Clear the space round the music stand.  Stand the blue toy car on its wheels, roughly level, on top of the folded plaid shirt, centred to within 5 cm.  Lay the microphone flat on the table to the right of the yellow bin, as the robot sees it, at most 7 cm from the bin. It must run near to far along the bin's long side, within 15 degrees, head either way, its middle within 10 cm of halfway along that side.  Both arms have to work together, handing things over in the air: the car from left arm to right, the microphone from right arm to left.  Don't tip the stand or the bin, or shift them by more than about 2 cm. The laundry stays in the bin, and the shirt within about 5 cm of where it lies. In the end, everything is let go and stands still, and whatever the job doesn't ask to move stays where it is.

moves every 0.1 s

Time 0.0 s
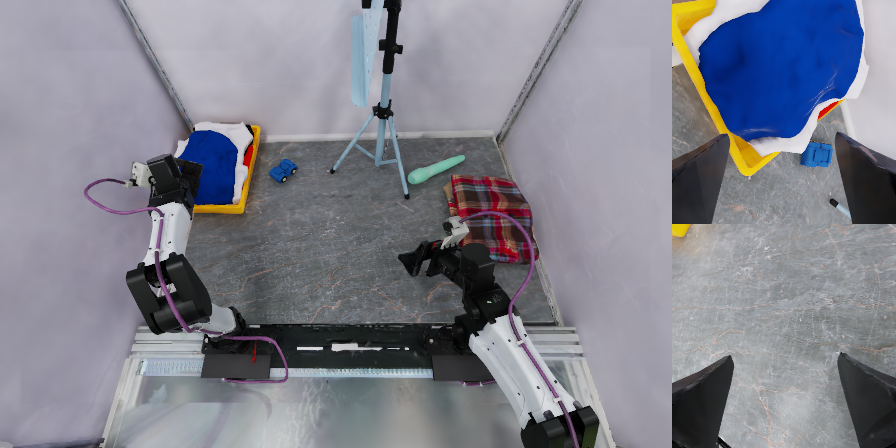C560 R543706345448534578583541537084 L389689399460555573537436568084

R495498505503495500500 L511498505499507504500
R490497510506489499500 L522497510498514508500
R485495515509484499500 L531496514497521512500
R482490518512480499500 L538494518497525515500
R480483518516478500500 L539492521498527516500
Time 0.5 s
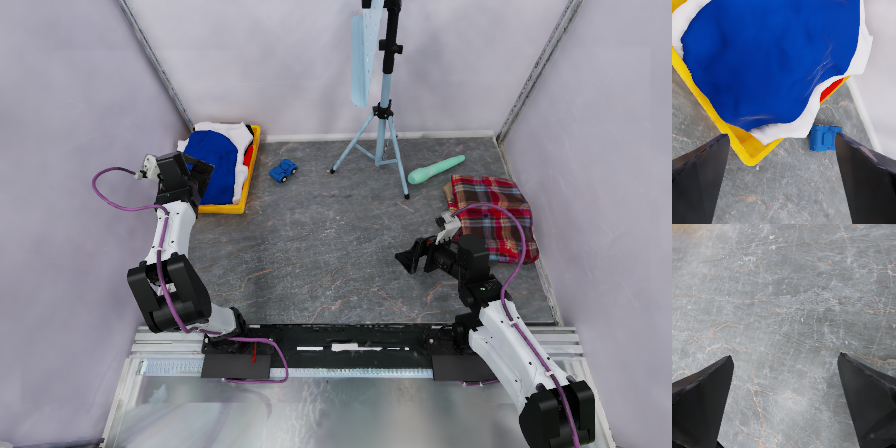C560 R540710348441537571580540545084 L396690401467556576552443564084

R479478518519477500500 L538489522499527517500
R478472519522477501500 L537486524501528517500
R478469521523476501500 L537481526502528517500
R479468521523476501500 L537480527504529517500
R480469521523477501500 L537481528504529517500
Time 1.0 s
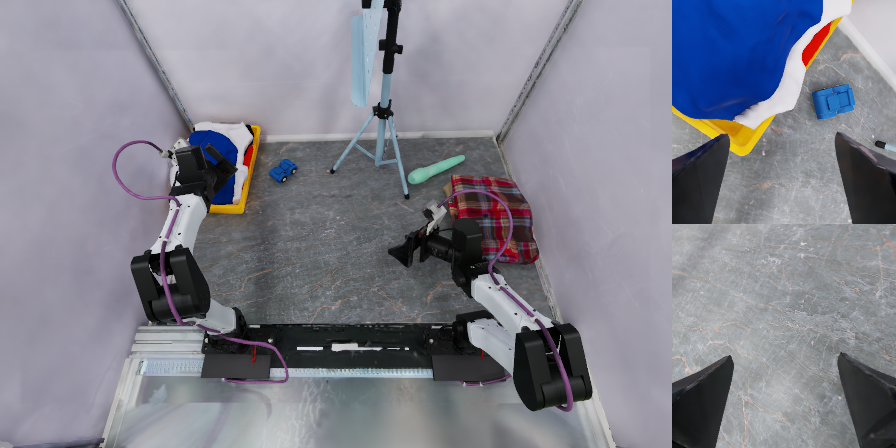C560 R534709354427533560568535564084 L409692406481556581576456548084

R480472519522477501500 L537484527503529516500
R480475518521477501500 L537486527503529516500
R481477518520477501500 L537488527503529516500
R482478517519477501500 L537491524503529516500
R482479516519477501500 L536494524503529516500
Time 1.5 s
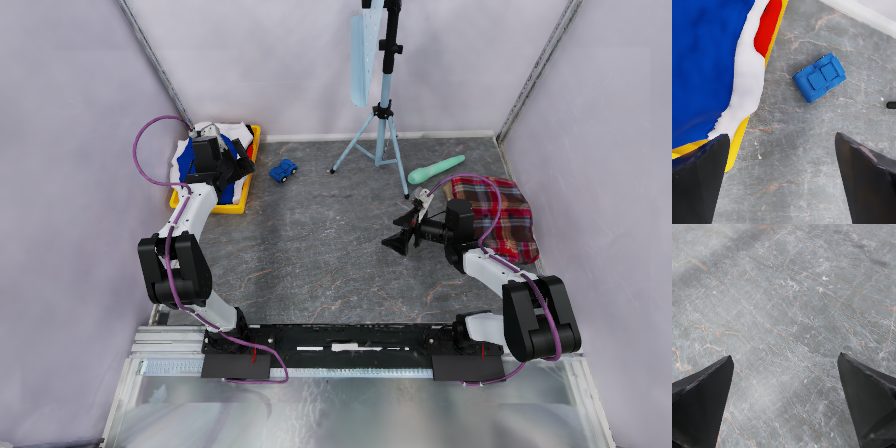C560 R528705361414525544550524583084 L421693412498557582593471522084

R483481514518477500500 L535495524503529515500
R483484513517477500500 L533496524503529515500
R483486511516477500500 L533498524502529514500
R483490509513477500500 L531501523502530514500
R483493507511477499500 L531504522501530514500
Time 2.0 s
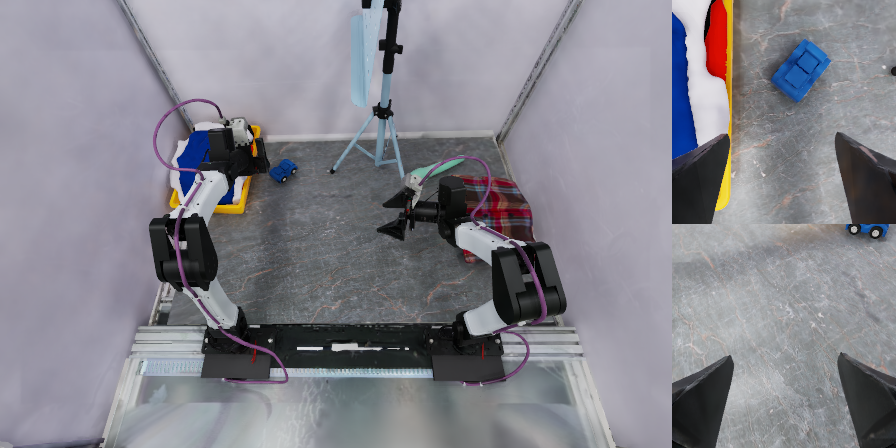C560 R522700371405519526527505596084 L432698420516560579599488489084

R487495500507482500500 L528508520501530514500
R490497493504487500500 L527510520500530514500
R494500487501491501500 L523512520500531513500
R495499488499493501500 L520514520500531513500
R496498491499494502500 L515518518500530512500
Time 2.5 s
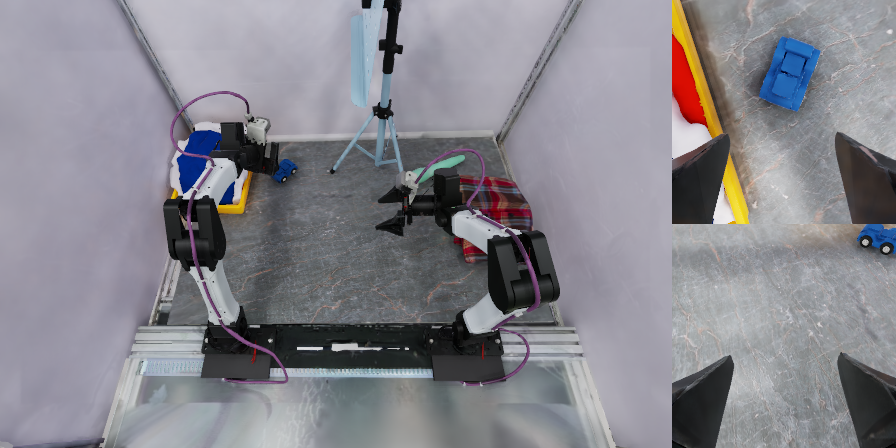C560 R521700372403520517518499598084 L438707428529566569591502460084

R496497492499495502500 L511518516500528511500
R496497494500496502500 L509513512501524508500
R497498496 L505509510501520506500
R498498499 L503505509502516504500
L502501510502514503500
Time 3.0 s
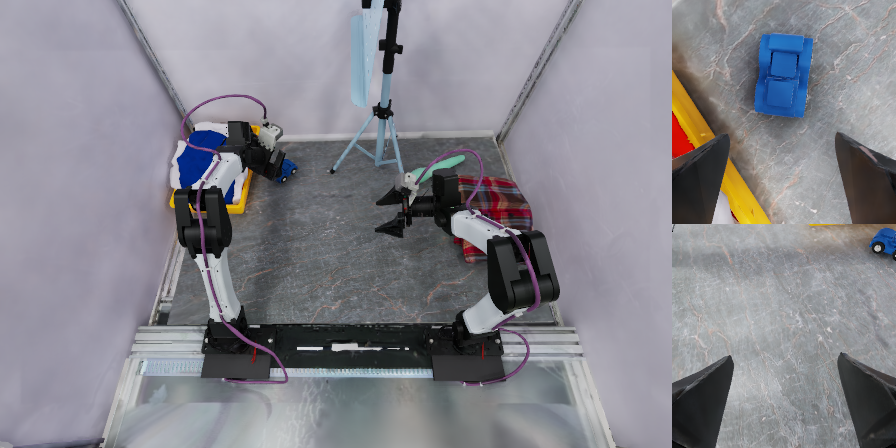C560 R520699370403518513513500599084 L439715431536571560580509441084

L501501509502512502500
L499500508502510501500
L498499507502509500500
L498499507502509500500
L499499508502508500500
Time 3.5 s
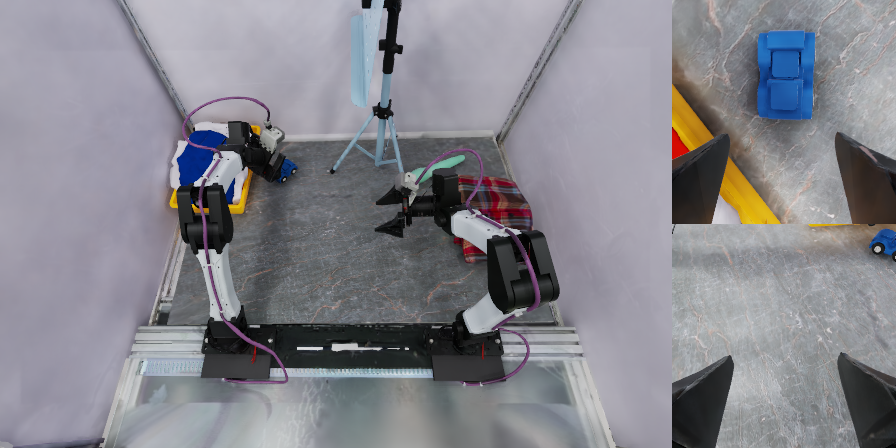C560 R519699370402518513513500599084 L438719432539573556574512434084

L500498507502507499500
L501495505502506499500
L502492505502505498500
L502490505502504498500
L502490505502504498500
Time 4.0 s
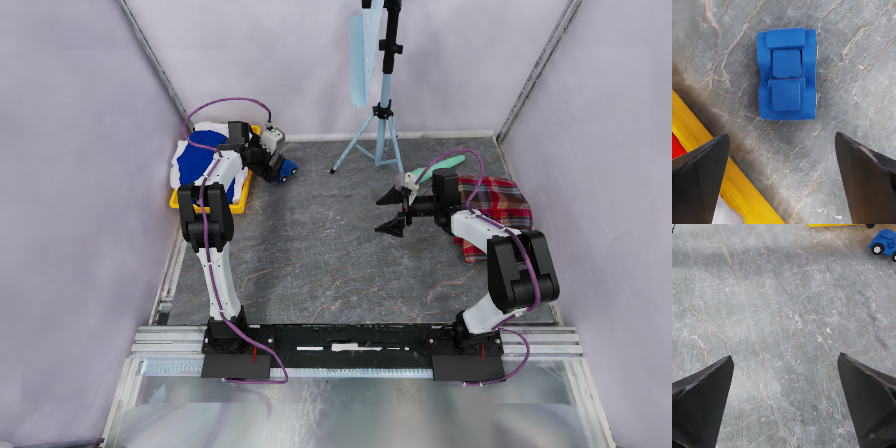C560 R519699370402518513513500599084 L438720433540573555571513431084

L502492505502503498500
L502494504502503498500
L501497502
hold
hold
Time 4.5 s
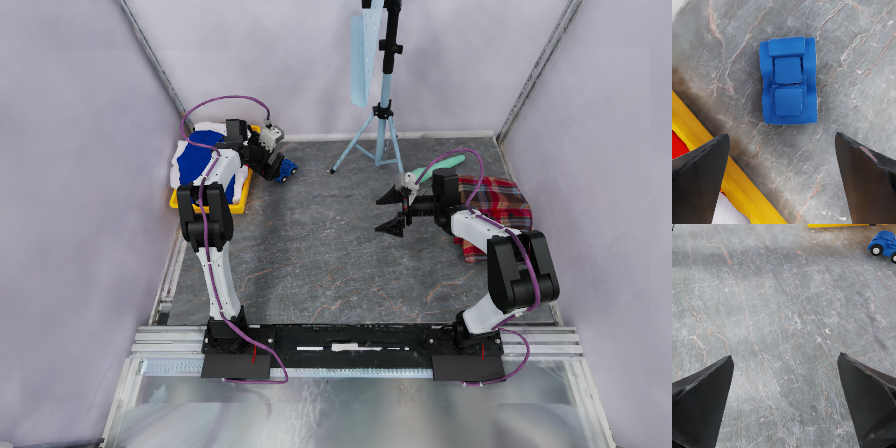C560 R519699370402517513513499599084 L438719434543572555570513429084

hold
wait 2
L503508505500498500500
L507516509
L508523511500497500500
L508524512500496500500
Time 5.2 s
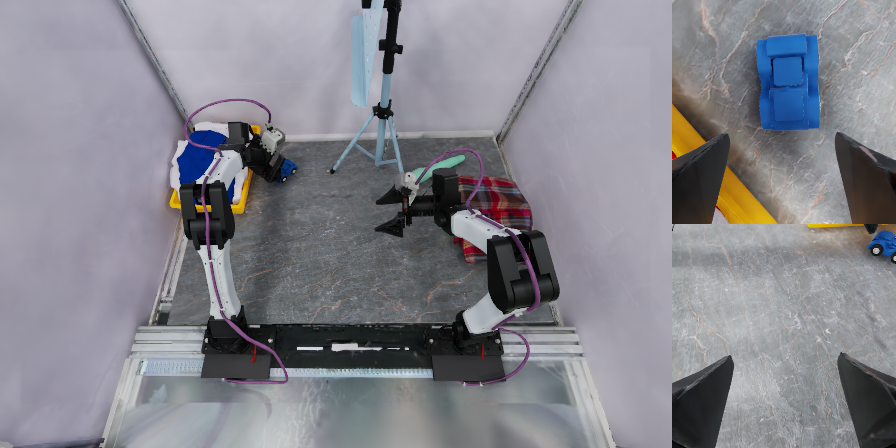C560 R519699370402517513513499599084 L438724435543573554570511429084

L507519511501496500500
L507509509502496500500
L508506509503497501500
L508506508502497501500
L508510506502497501500
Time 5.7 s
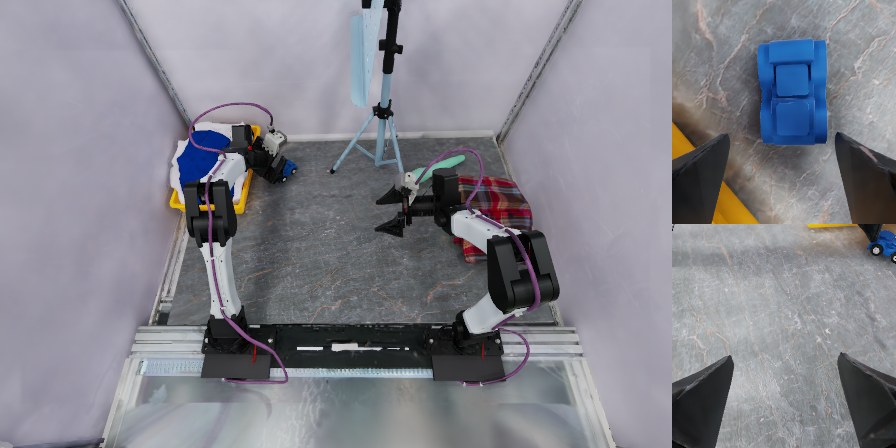C560 R519699370402518513513499599084 L439728438543572555570511430084

L508513505501497501500
L507512505501497501500
L507513504
L507513502499497501500
L506510501499497501500
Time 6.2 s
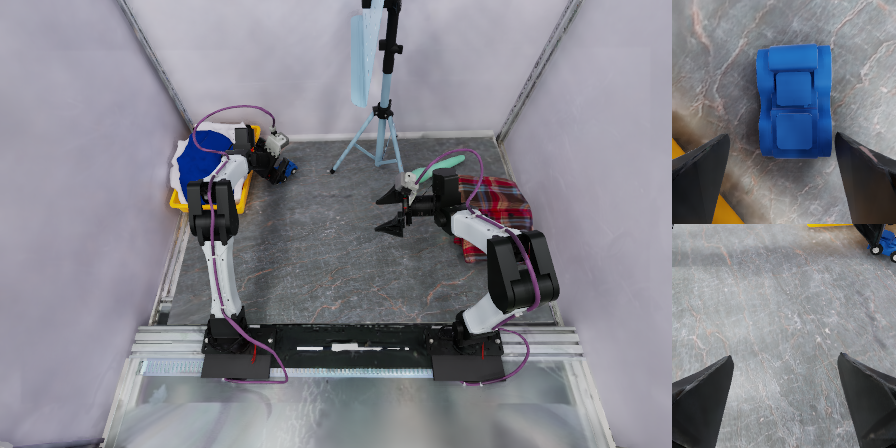C560 R519699370403518513514499599084 L440731439543571555571512430084

L506507500
L505503501
L505502501
L505502501
L505503500
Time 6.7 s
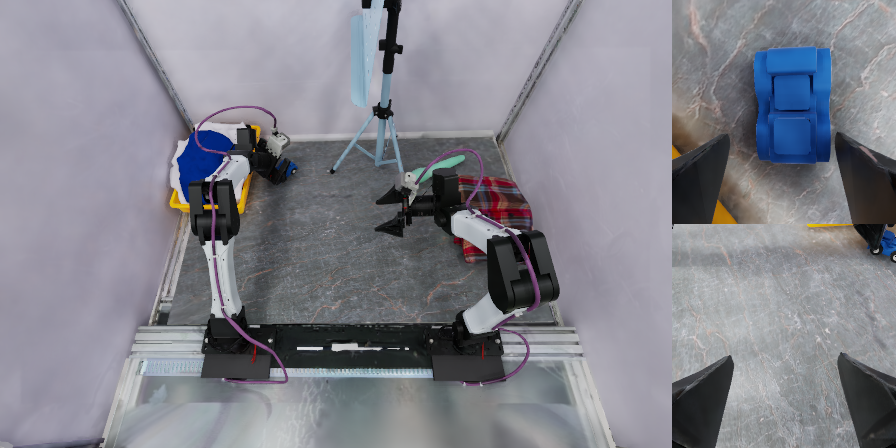C560 R519699370403518514514499599084 L441732439542571556571512431084

L503503499
L500503498
L498504497
L498504497
L499502498
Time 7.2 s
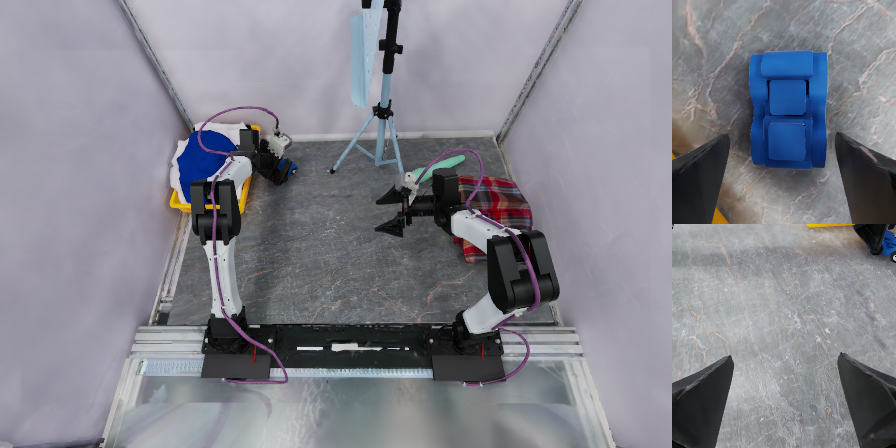C560 R519699370403518514514499599084 L442733439541572556572512432084

hold
hold
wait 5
L499499500500500500460
L499499500500501500460
L499499500500501500460
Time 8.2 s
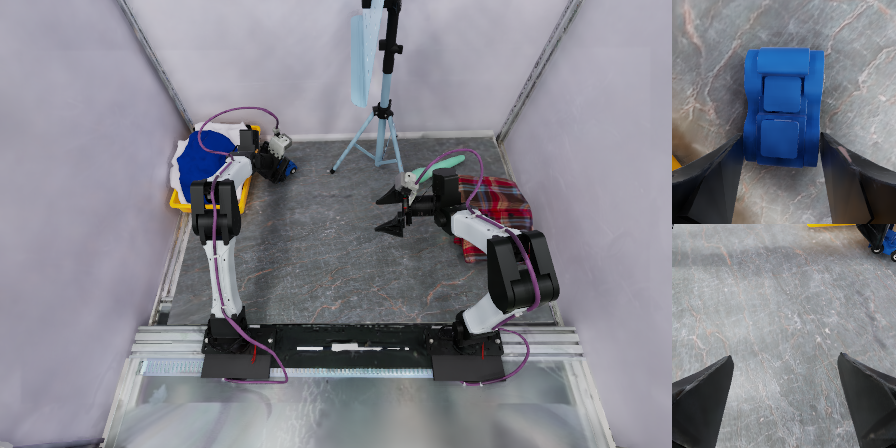C560 R519699370403518514514499599084 L442733439541572556572512432059

L500499500500501500460
L501499500500501500460
L501499500500501500460
L500486497
L500474494
L508465485500504500490
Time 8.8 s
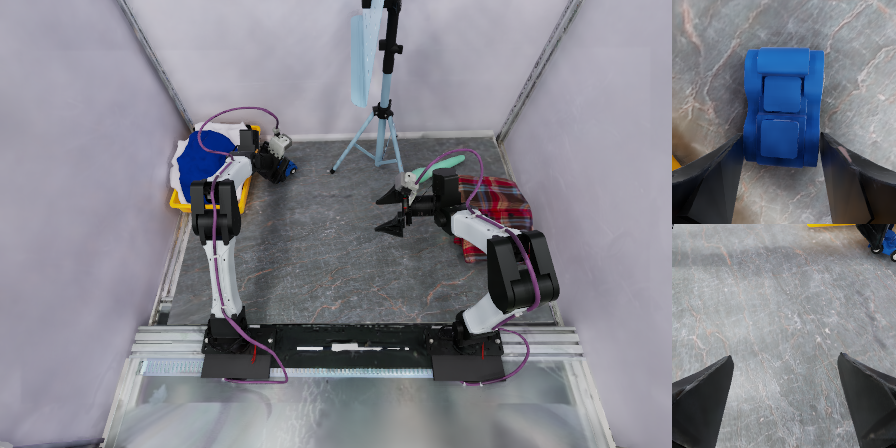C560 R519699370403518514514499599084 L442733438541573555572511432059

L516456477500508500490
L517455479502509500490
L525456475504512499490
L533463470503515499490
L535471467501517499490
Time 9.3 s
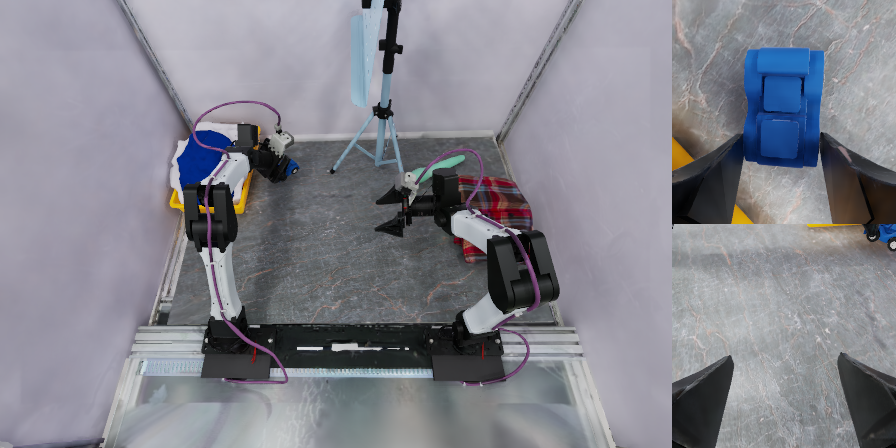C560 R519699370403518514514499599084 L446722430545573551566512426059

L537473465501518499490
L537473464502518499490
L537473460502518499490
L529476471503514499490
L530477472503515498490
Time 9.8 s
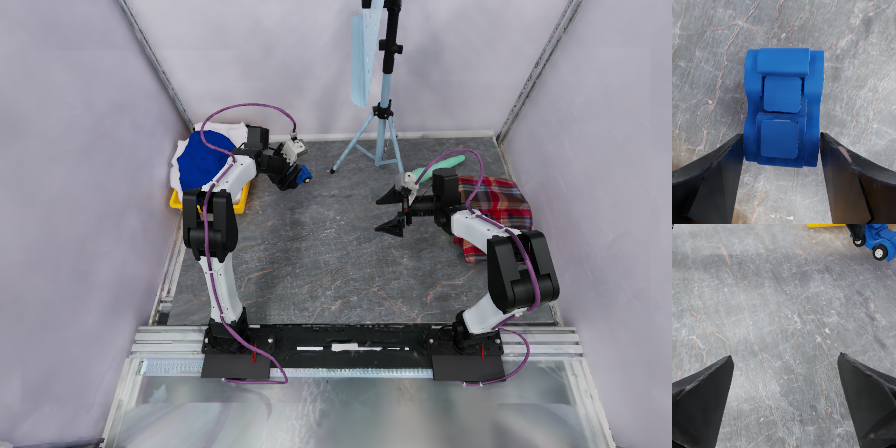C560 R519699370403518514514499599084 L457716419553573542552511415045

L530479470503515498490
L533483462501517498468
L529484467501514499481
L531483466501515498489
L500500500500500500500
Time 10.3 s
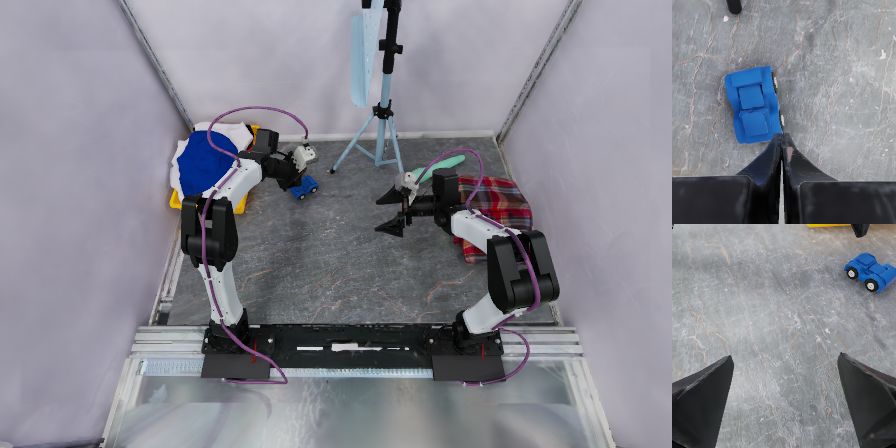C560 R519699370403518514514499599084 L466713410559572535539512409000

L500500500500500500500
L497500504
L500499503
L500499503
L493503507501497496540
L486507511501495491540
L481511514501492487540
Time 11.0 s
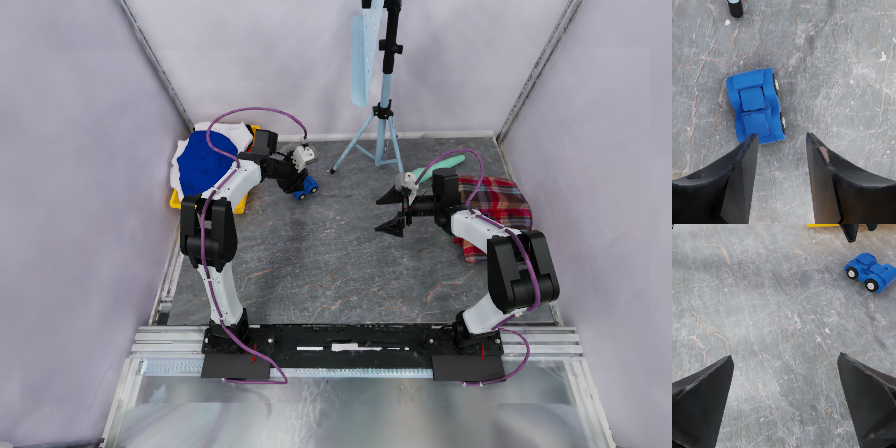C560 R519699370403518514514499599084 L464713411561570537541512410039

L478515513500491484540
L483516514500492483540
L489516515501493482528
L496519515502493482506
L500521514502493481500
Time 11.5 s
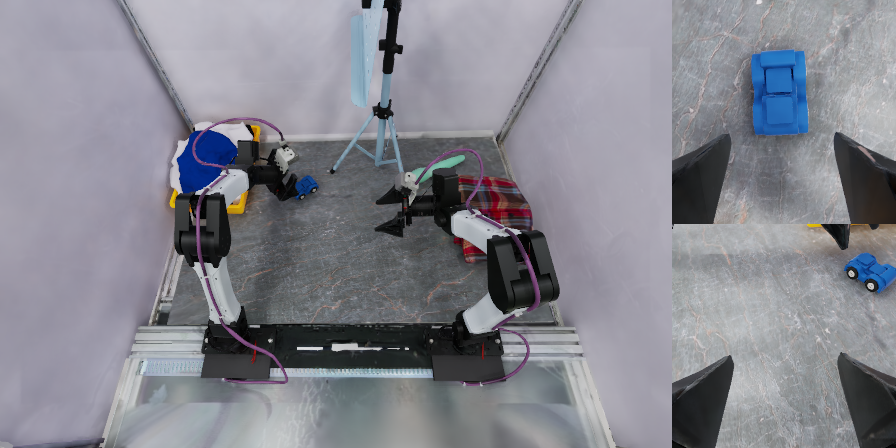C560 R519699370403518514514499599084 L457721416566560545553505415082

L506523513502495485500
L510520514502498489500
L510516513502499493500
L509509508502500495500
L508507505501500496500
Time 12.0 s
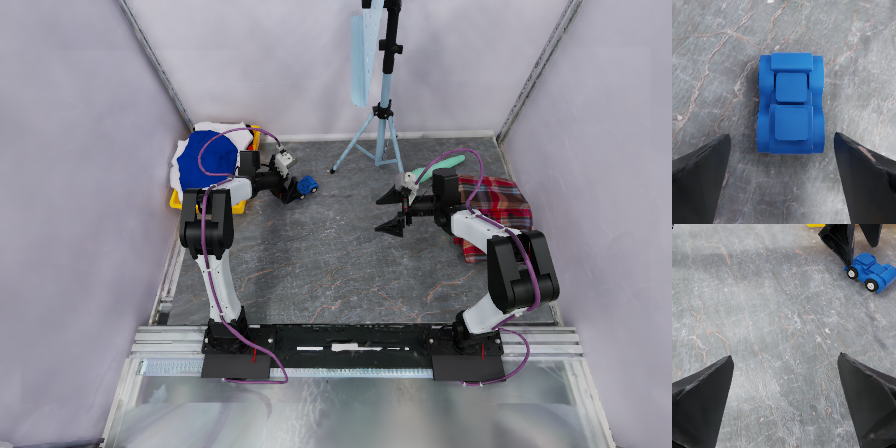C560 R519699370403518514514499599084 L458729419569554548557501418082

L508507504501500496500
L508511503500500497500
L508514501499501497500
L509514499498501497500
L510513499498501498500
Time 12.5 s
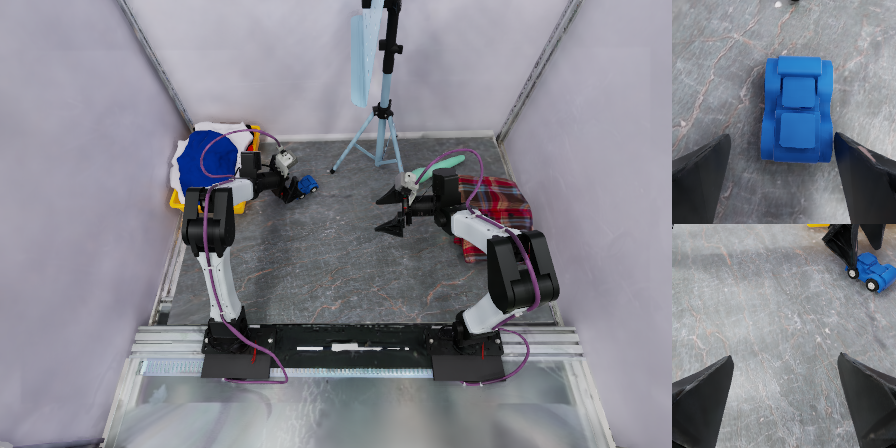C560 R519699370403518514514499599084 L458731422569552550558501418082

L511514499
L510510499
L509507499
L507503499
L506502500
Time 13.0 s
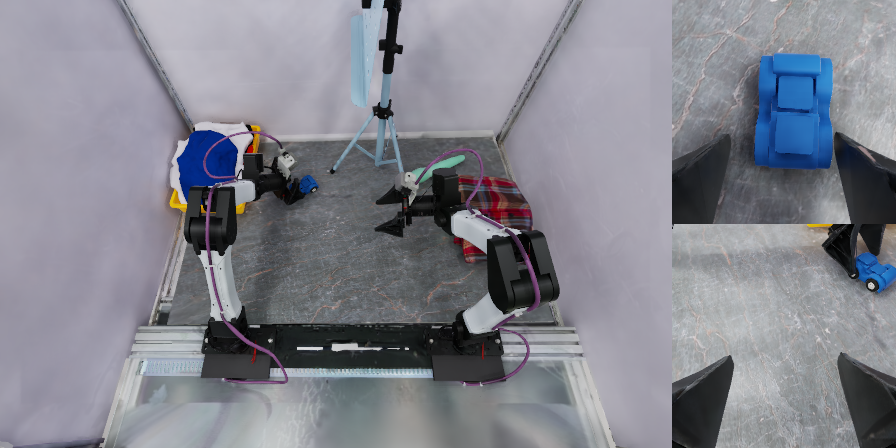C560 R519699370403518514514499599084 L459733422570552549557500418082

L506503499
L506503499
L506503499
L504503499
L502502499
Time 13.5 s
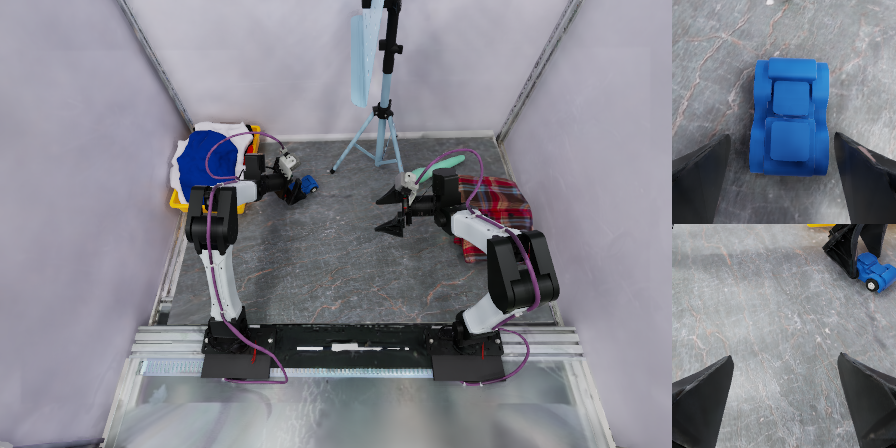C560 R519699370403518514514499599084 L461734421570552549557499418082

hold
hold
hold
L500499499500501500460
L500499499500501500460
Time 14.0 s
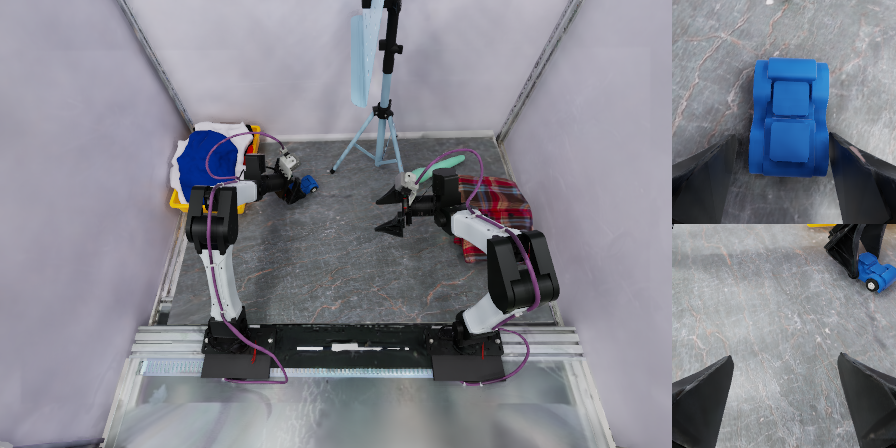C560 R519699370403518514514499599084 L461734421570552549557499418072

L500500499500501500460
L500500499500500500460
L500500499500500500460
L500500499500500500460
L499487497
L498475493
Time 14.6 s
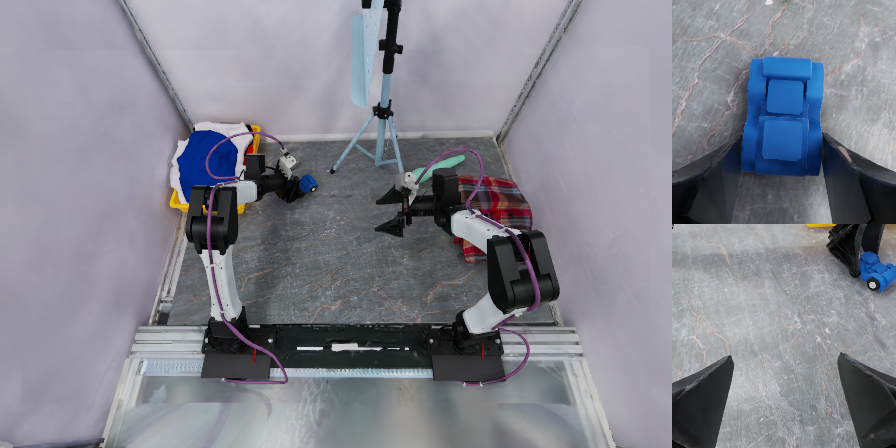C560 R519699370403518514514499599084 L461734421571552548557499418059

L504465484500503500490
L511456476501506500490
L512458479502506500490
L519461475503509500490
L524469470502511500490
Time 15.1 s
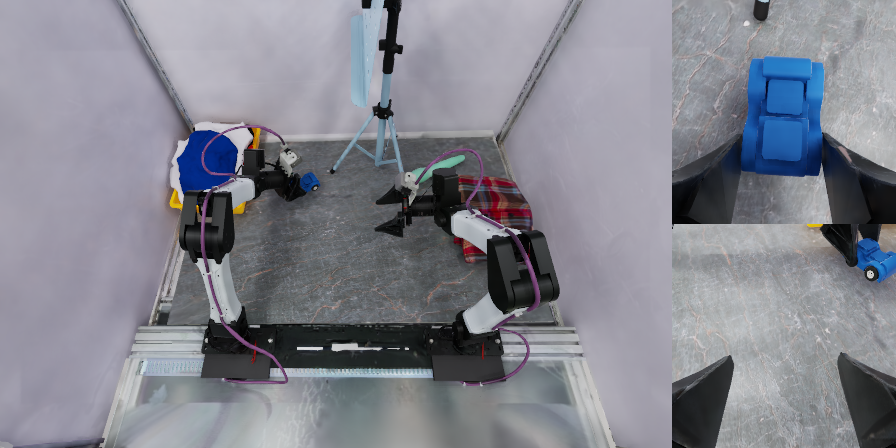C560 R519699370403518514514499599084 L464724415573552544553498415059

L524474466501512500490
L527472463502514500490
L528470463503515500490
L529470462503515500490
L522475470503512500490
